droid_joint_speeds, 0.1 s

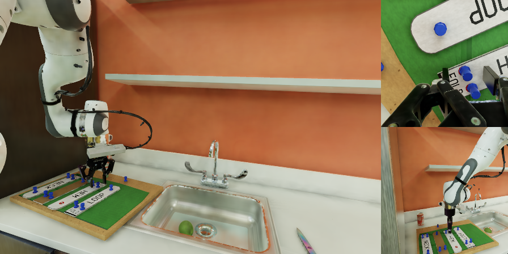R joints 11 26 10 -125 -8 150 -39, 522 206 154, 0 0 -100, -89 45 0, 46. Camera -78 -368 532, 95 28 -16, 29 -96 5

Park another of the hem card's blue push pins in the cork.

[0.00, 0.00, 0.00, 0.00, 0.00, 0.00, 0.00, 0.93]
